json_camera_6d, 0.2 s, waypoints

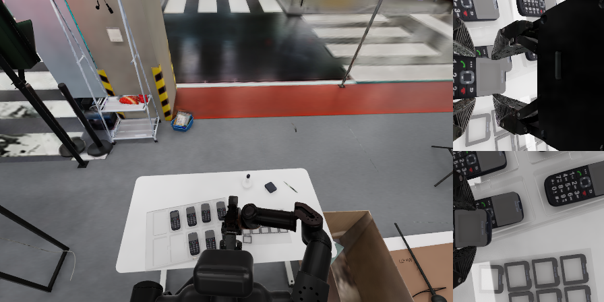R 27 454 1201, 1 63 77, 100 7 -7, 47. L 25 485 1189, 5 -8 100, 100 5 -5, 54. Camera 1279, 1 -65 -76
{"right": {"position": [0.027, 0.454, 1.201], "rotation": [0.093, -0.772, 0.628, 0.996, 0.065, -0.067], "gripper": 0.047}, "left": {"position": [0.025, 0.485, 1.189], "rotation": [0.046, -0.995, -0.084, 0.998, 0.050, -0.049], "gripper": 0.054}}

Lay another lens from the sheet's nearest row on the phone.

{"right": {"position": [0.027, 0.455, 1.203], "rotation": [0.090, -0.772, 0.629, 0.996, 0.063, -0.066], "gripper": 0.061}, "left": {"position": [0.025, 0.484, 1.189], "rotation": [0.047, -0.995, -0.085, 0.997, 0.051, -0.050], "gripper": 0.030}}
